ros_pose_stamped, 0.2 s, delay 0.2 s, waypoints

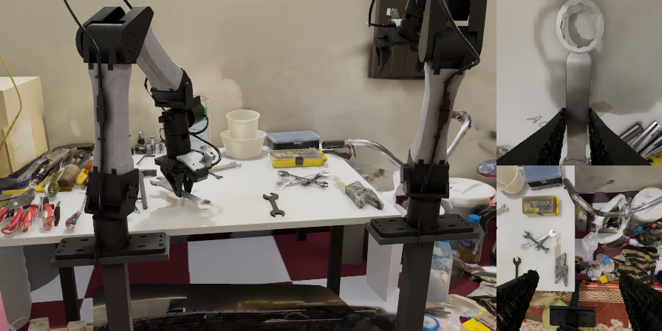R 272 -356 310, 44 2 -90, -2 -100 -3, 94. L 243 176 33, 1 -5 -100, -61 79 -5, 27. Camera -845 166 456, 94 -13 -32, -14 -99 0
right_pose: {position: {x: 0.2722, y: -0.3562, z: 0.3104}, orientation: {x: -0.975, y: 0.013, z: -0.223, w: 0.014}}
right_gripper: {position: 0.0940}
left_pose: {position: {x: 0.2433, y: 0.1761, z: 0.0332}, orientation: {x: 0.321, y: -0.947, z: 0.026, w: 0.006}}
left_gripper: {position: 0.0272}

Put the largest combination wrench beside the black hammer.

right_pose: {position: {x: 0.2721, y: -0.3561, z: 0.3104}, orientation: {x: -0.975, y: 0.013, z: -0.223, w: 0.014}}
left_pose: {position: {x: 0.2285, y: 0.1777, z: 0.0152}, orientation: {x: 0.317, y: -0.948, z: 0.013, w: 0.040}}
left_gripper: {position: 0.0134}
